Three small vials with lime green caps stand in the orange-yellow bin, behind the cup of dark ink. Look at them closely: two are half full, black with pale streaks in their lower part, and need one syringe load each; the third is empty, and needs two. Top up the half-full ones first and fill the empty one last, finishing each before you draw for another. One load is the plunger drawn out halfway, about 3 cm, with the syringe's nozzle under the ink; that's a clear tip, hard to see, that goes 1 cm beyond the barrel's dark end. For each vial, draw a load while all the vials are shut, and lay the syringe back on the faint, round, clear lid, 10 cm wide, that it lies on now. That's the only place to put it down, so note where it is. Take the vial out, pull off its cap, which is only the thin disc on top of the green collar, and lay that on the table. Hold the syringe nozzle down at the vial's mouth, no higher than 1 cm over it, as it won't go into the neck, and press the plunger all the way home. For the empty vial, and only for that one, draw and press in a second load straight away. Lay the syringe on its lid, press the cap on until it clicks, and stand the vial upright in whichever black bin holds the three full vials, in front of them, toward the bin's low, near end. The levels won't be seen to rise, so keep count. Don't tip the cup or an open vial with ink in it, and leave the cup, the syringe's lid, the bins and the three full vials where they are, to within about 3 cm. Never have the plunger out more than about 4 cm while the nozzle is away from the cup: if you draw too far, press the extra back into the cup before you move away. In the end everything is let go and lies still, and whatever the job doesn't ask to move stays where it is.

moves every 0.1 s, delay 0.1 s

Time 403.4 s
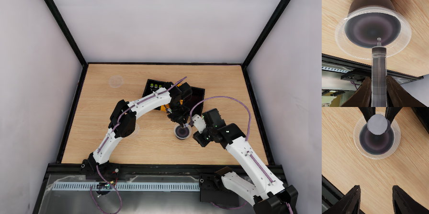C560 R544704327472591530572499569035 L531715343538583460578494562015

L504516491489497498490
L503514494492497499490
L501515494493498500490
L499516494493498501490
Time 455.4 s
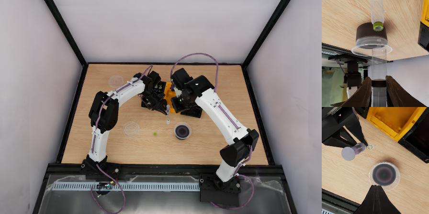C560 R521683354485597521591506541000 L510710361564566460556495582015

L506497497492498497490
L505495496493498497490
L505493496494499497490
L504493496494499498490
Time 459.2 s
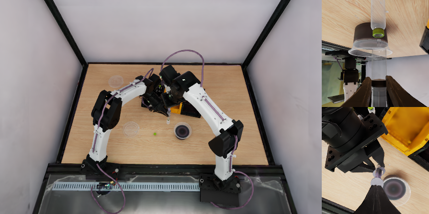C560 R510686361484596521591507540000 L512714360567561457555499584015

hold
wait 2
R500505499
R500510499
R501514499
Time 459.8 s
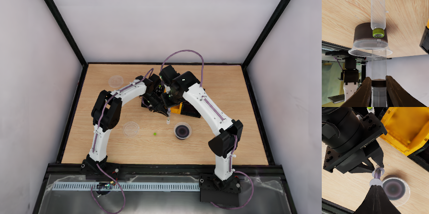C560 R511688361485597520591506540000 L512714360567561457555499584015

R500513500
R499507501503499502500
R499504501504499502500 L501498500
R500504501503500502500 L503495499
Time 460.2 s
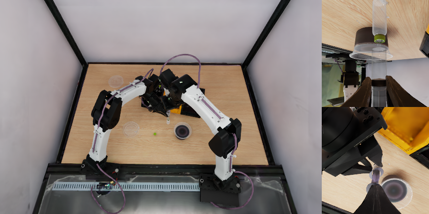C560 R511693361486597519591506540000 L511716360565563458555500584015

R500507501 L503494499
R500510500 L503494499
R500511500 L503494499
R501510500 L503494499
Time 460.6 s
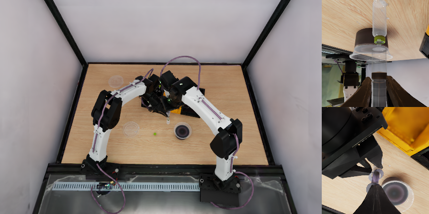C560 R511696361485597520591506540000 L511716360565563458554500584015

R501509500 L503494499
R501505500 L503495499
R501505500 L503495499
R501506500 L503495499
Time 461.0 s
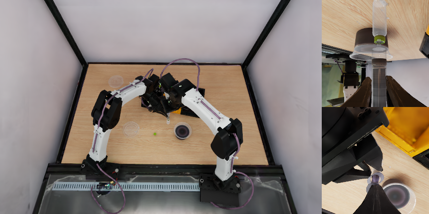C560 R511699361485597520591506540000 L511716360565563458554500584015

R501506500 L502495500
R501506499 L502496500
R502506498500500501500 L502497500
R502505498 L501497500
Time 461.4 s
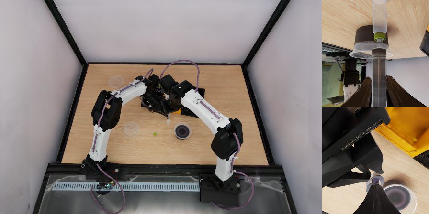C560 R511701361485597520591506540000 L511715360566562457555500584015

R502505498 L501497500
R502505498 L501497500
R502505498 L501497500
R502505498 L501497500
